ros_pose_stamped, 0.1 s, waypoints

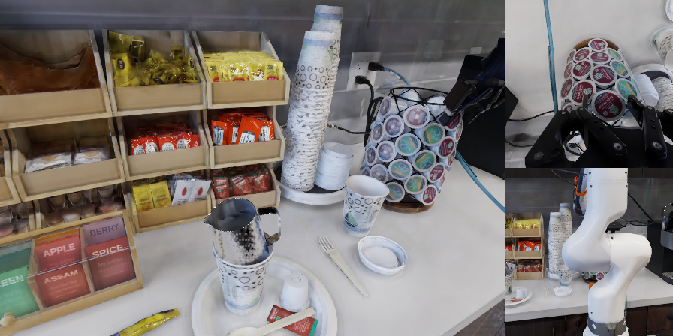R 604 -122 242, 40 -4 -91, 12 99 0, 63. Camera 251 529 436, 79 -40 -48, -43 -90 4
pose: {position: {x: 0.6043, y: -0.1222, z: 0.2422}, orientation: {x: 0.057, y: 0.977, z: -0.010, w: 0.206}}
gripper: {position: 0.0633}

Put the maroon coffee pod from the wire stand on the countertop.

pose: {position: {x: 0.6039, y: -0.1224, z: 0.2423}, orientation: {x: 0.056, y: 0.977, z: -0.012, w: 0.205}}
gripper: {position: 0.0125}
